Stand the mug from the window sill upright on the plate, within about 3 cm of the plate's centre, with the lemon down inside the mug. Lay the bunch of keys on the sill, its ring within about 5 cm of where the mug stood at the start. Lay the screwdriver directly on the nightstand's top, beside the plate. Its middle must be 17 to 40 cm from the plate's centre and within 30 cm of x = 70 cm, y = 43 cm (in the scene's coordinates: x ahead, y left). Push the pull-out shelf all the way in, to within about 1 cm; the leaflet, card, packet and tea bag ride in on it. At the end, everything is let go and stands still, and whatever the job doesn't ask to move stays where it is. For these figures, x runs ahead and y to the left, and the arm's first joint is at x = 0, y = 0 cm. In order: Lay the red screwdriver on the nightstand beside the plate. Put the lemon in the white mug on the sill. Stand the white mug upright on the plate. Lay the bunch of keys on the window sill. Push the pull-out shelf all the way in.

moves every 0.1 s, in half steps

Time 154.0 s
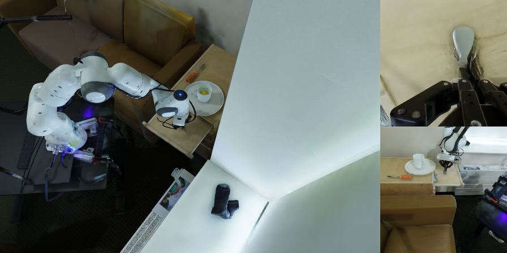C563 R487841423499600501582500557008e407693404

R483410480
R478372458
R478336443
R484358456
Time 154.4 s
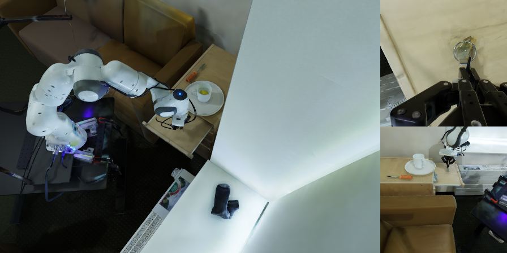C563 R486834418498600500582502557008e404688401

R480366439
R479378421
R480400410
R485414403
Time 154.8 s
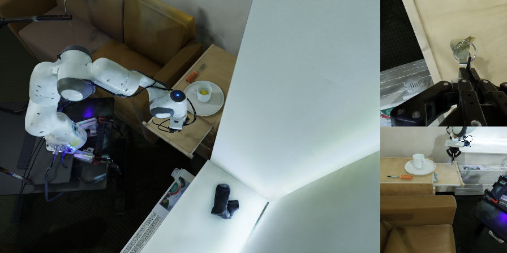C563 R484818404497600501582502557008e396677395

R489426405
R492440437
R494444440
R497444437
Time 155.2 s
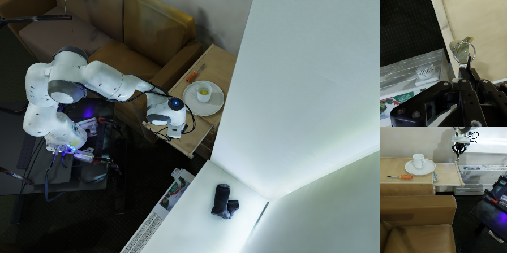C563 R482814392497600501582502557008e393674390

R499442423
R500446438
R501444432
R502446431
